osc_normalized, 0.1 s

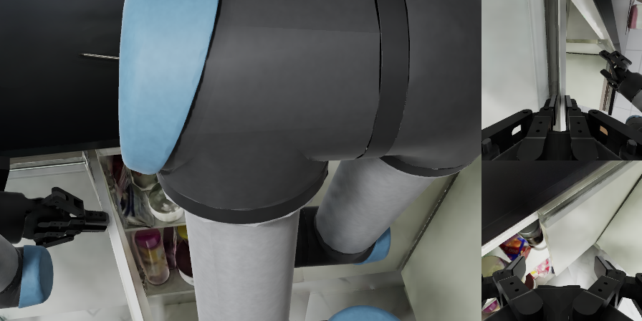R 362 -255 -43, 39 -47 -79, -77 -64 0, 85. L 346 67 -31, -5 -88 -47, 3 -47 88, 11. Camera -114 -32 696, 56 -17 -81, -29 -96 0

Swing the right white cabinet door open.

[0.003, -0.002, -0.018, -0.008, -0.005, 0.000, -1.00, 0.001, 0.015, 0.001, 0.000, 0.000, 0.000, 0.75]
